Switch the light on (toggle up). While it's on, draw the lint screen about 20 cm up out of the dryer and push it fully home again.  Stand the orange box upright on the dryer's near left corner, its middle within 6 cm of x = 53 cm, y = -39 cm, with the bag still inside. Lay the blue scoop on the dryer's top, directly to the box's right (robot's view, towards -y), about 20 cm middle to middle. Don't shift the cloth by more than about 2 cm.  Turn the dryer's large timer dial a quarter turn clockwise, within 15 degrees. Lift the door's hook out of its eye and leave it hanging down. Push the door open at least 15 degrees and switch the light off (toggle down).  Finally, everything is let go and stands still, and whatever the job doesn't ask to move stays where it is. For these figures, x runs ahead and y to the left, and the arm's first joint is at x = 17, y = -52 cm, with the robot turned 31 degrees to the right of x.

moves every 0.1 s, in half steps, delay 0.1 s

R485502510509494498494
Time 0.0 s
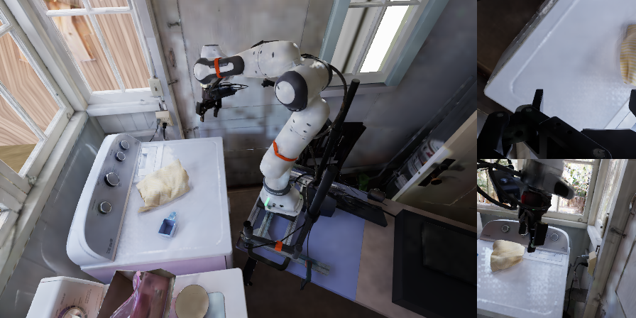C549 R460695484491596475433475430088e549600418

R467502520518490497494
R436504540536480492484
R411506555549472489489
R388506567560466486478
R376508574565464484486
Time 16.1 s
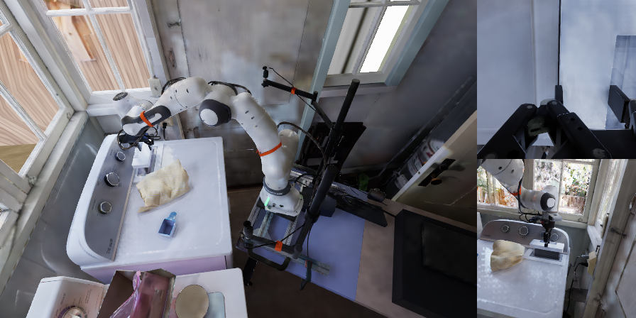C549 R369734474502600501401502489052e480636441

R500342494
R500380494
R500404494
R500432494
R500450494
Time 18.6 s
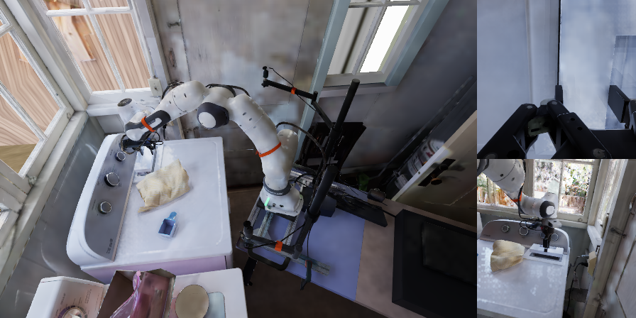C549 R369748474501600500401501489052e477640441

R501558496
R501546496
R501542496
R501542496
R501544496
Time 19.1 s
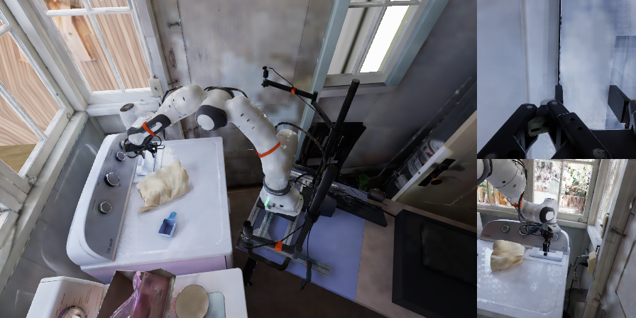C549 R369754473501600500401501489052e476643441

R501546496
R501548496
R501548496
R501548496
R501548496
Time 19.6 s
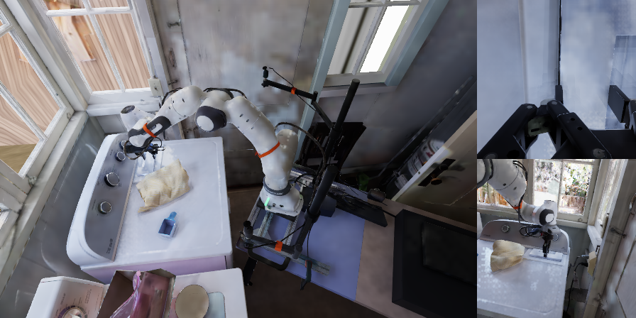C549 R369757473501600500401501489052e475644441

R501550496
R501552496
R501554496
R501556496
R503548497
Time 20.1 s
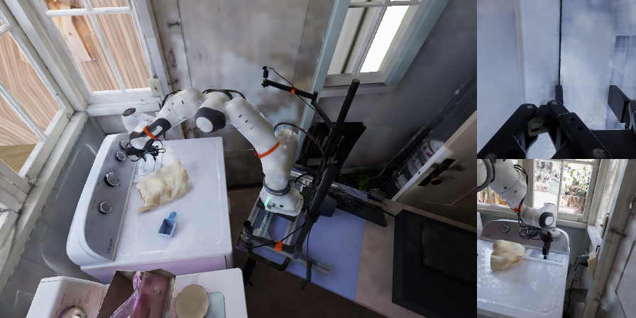C549 R369760473500600500401500489052e474645442

R501546496
R501546496
R501544496
R501544496
R501546496
R501546496
R501544496
R501526496
R501508496
R501508496500498500521
R503508497500498500521
R503508497500498500521
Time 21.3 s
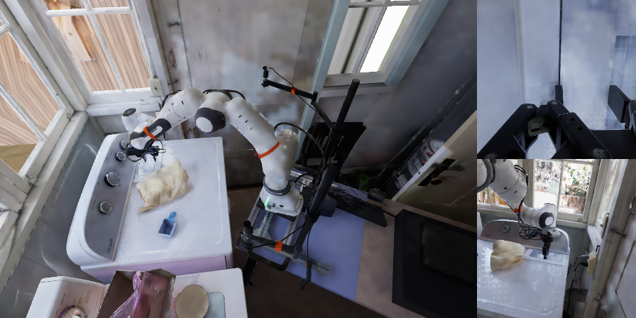C549 R369760474500600500401500489056e474645442

R507512496501500498513
R514518494501500496505
R518522495
R518522495
R517520499
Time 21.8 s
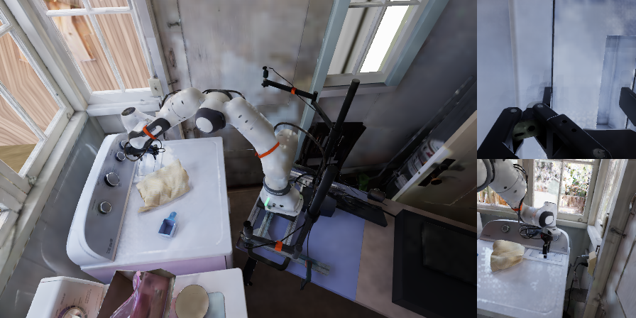C549 R368759473499600500401499488073e474645441

R512514501
R506508502
hold
hold
R497478503
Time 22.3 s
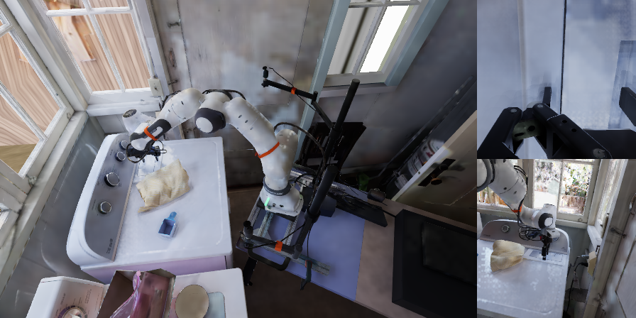C549 R370762473501600499401501488073e474645441

R499456502
R501414498499502502500
R504378493498502506500
R508350467496504520507
R514336439490506533507
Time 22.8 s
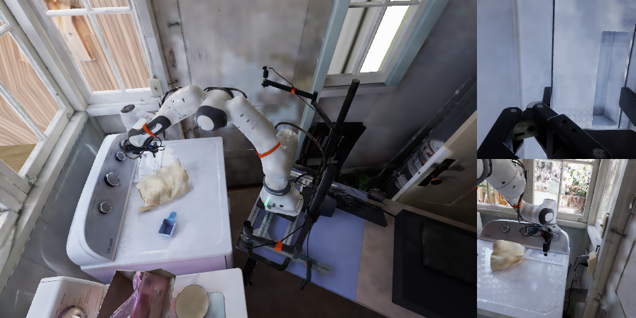C549 R367752474496600501401496487074e477640440

R516338411486506546509
R522346396484506556505
R522374382484506560506
R523400373486506563500
R512442360489506559500
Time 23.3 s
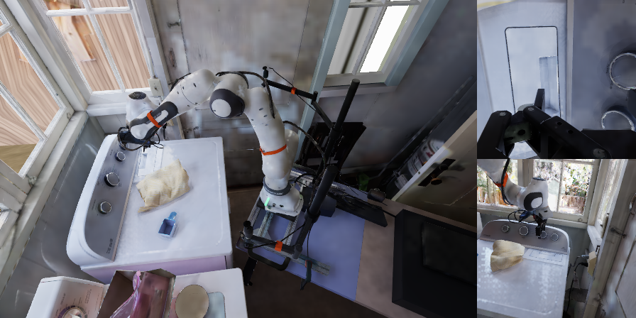C549 R361724458462592495408462494087e491621435

R502474352491504558500
R491502360494504550500
R483518374493504544500
R476522403494504536500
R468522426493504531500
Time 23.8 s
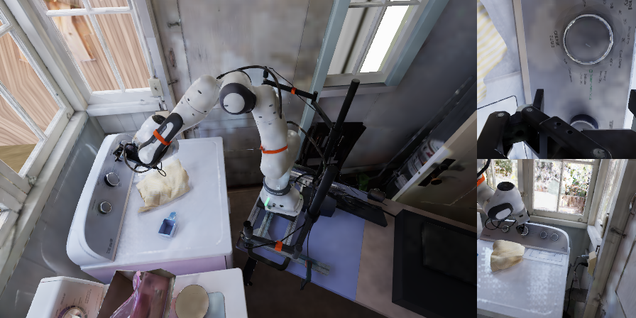C549 R359720429432573492427431499087e495617432

R466518452495504524500
R467512470494504519500
R473502486497502512500
R476492497496500507500
R477486506496500505500
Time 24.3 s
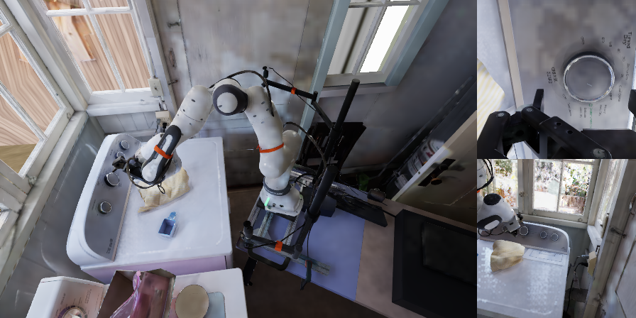C549 R357725418423564493436423502087e488624436

R478482510
R479484508
R479486506
R482490505
R489496503
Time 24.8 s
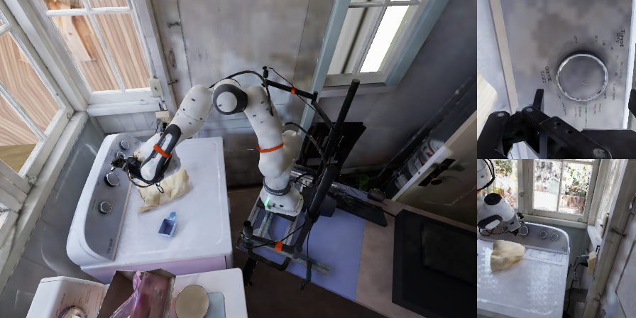C549 R355723419422562492437422503087e488625437

R494502500
R499504498
hold
hold
hold
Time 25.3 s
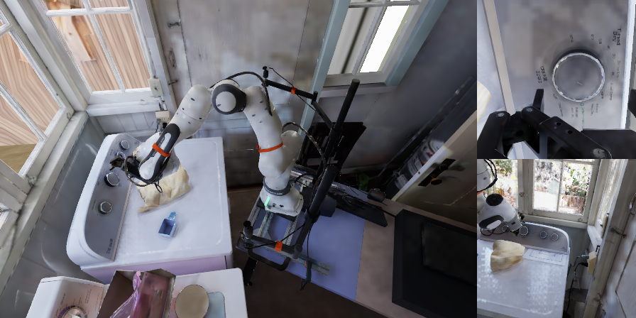C549 R354723420422562492438422503087e487626439

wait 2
R490510497500500506500
R478520496500500515500
R464530494498500520500
R455542497496502526500
R452542500496504522500
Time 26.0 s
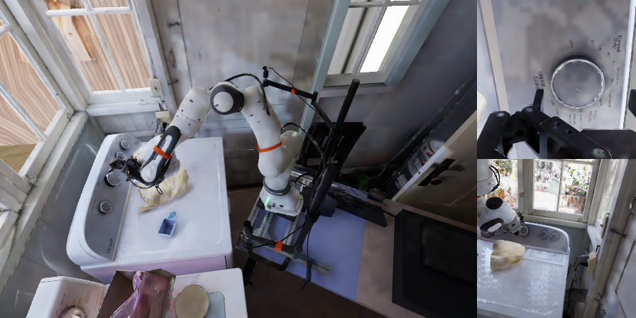C549 R352725418419558490442418500087e485630441

R452536500493506517500
R454524501493508510500
R458512500496508507500
R469504499498506506500
R480500498498506506500
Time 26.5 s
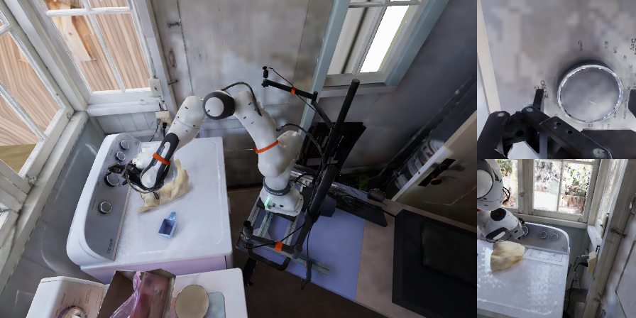C549 R345731418415552489447415502087e478641446

R490500499499506504500
R493502502
R497502503499504502460
R497502503499504502460
R498502501499504502460
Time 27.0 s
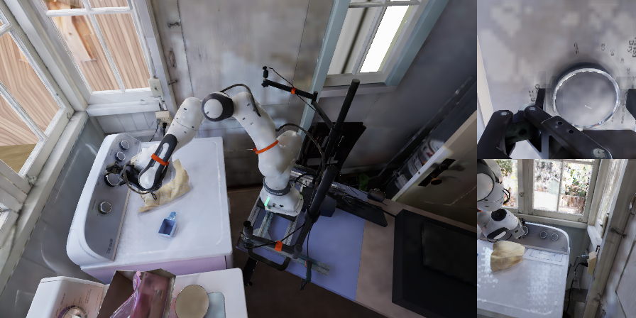C549 R343731418415551489448415502079e477642445

R498500499499504502460
R499500498499502502460
R501500498499502502460
R501500498499500502460
hold
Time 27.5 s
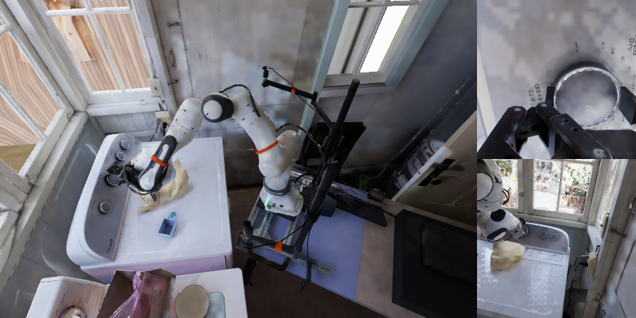C549 R343731418414551491449414503068e477643444

hold
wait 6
R501500498484510499490
R501500498468518497490
R501500498441534495490
R501500498419548491490
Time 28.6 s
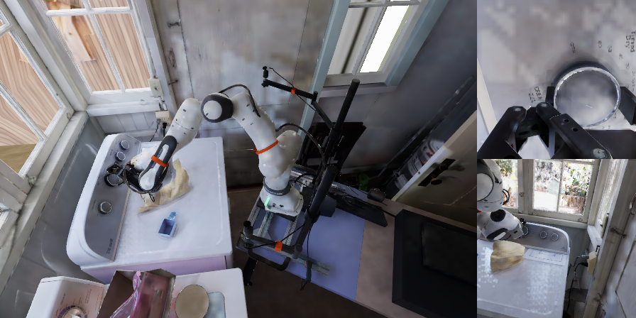C549 R343731418414550491449415514068e477643444

R501500498401558490490
R501500498391562489490
R501500498386566489490
R501502498383568488490e500510513
R501502498387566488490
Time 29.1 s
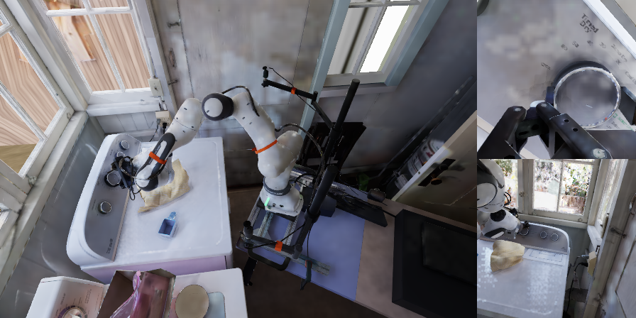C549 R343731418414550491461447576068e477645447

R501502498393562489490
R501502496413550491490
R501502496431538492490
R501502496457524496490
R501502496476514497490e500504506
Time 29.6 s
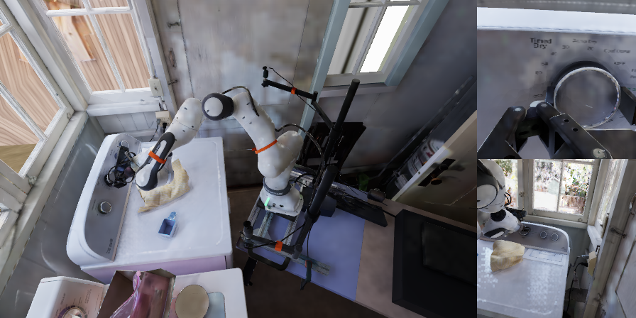C549 R343731418414550491490500599068e477645447

R501502496486508498490
R501502496492504500490
R501502496494502500521
R501502496496502499521
R501502496498500499521
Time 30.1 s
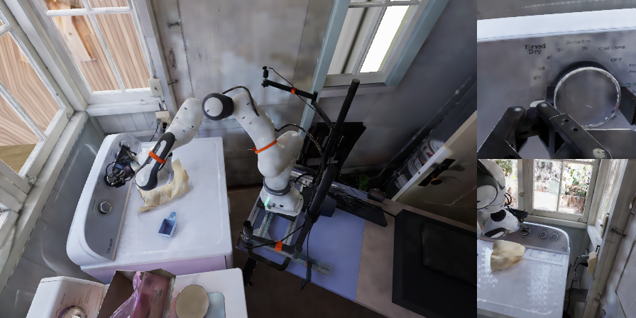C549 R343731418414550491494508600072e477645448

R501500498498500499513
R499496502500500500505
R499494504
R501496504
R501496502
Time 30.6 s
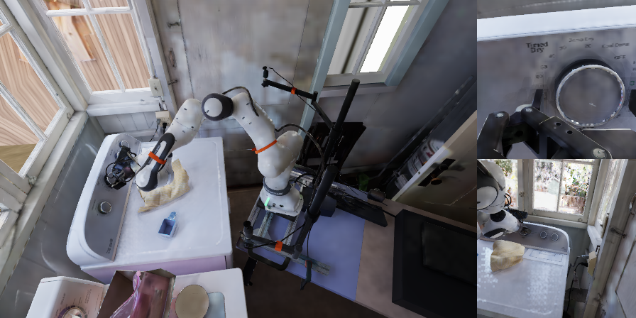C549 R343732417414550491495508600088e477646447

hold
hold
hold
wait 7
R504502499
R505502497
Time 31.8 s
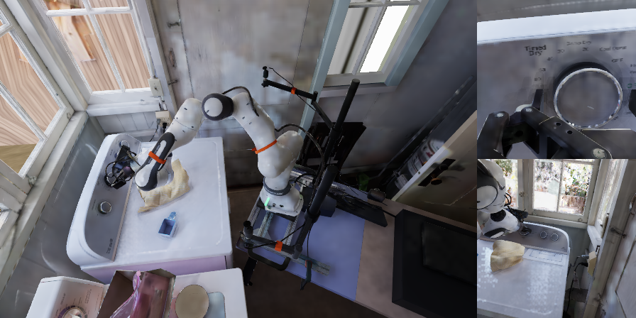C549 R343731418414550491495508600088e477646447

R505504497
R505504497
R502502499
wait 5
R520490502
R541478504
R554466501523480494500
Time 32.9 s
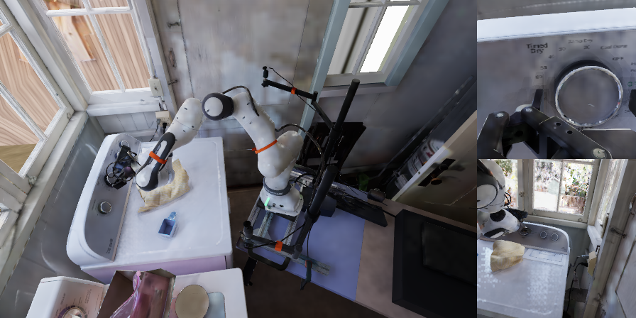C549 R344731417414550491494508600088e478644447

R561460497545464488500
R557456492563448483500
R551452490577438481500
R546450486585432479500
R542452483589430480500
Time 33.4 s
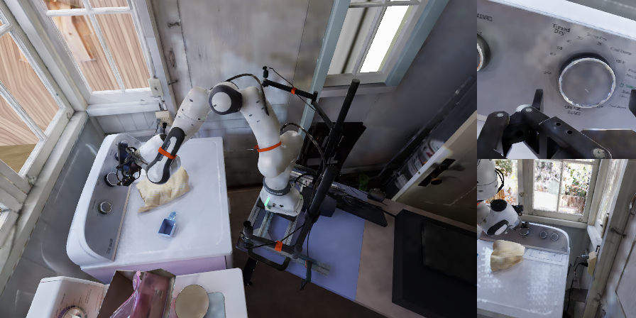C549 R352726418422560485467479592088e486629441

R540452476589428482500
R539452474589426482500
R538456471589426482500
R535458473587424482500
R534460468587424482500
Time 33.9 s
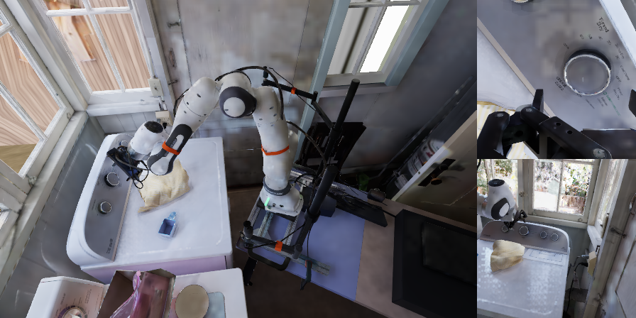C549 R360718417437577493429446545088e496615426

R530462467587422482500
R533470458580414482500
R537476446576404483500
R546486430559398484500
R536496435539420489500
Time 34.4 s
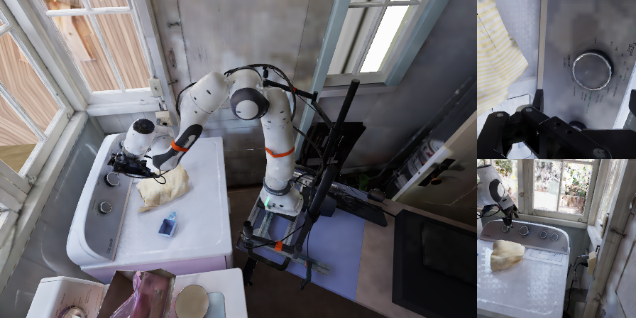C549 R368711415447585507417450477088e505609419

R546502428529418488500
R535504439519436491500
R543504431520424489500
R533502439515438492500
R544502428519422491500
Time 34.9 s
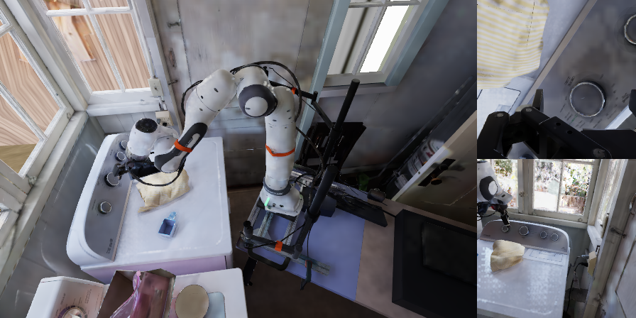C549 R376711408452588501432463437088e511606418

R556500416524406488500
R567500407527392485500
R573496403529384486500
R574494403529382486500
R574494405527380485500
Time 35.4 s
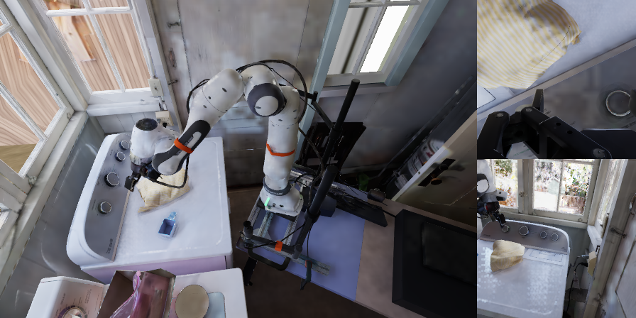C549 R388713397465593492475482405088e516604416

R573494407527380485500
R569492406527380485495
R568492405525380486495
R564490402525378486500
R560490403525378486500
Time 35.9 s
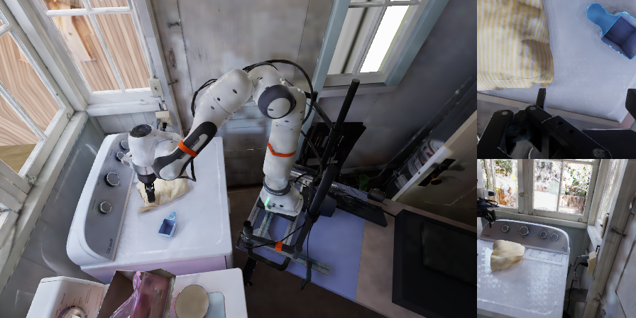C549 R405715385485599493542500409083e521602412

R548514400520384487500
R539538397517390486500
R518560403508410488500
R502578407499428489500
R488572419492446491500e415528504
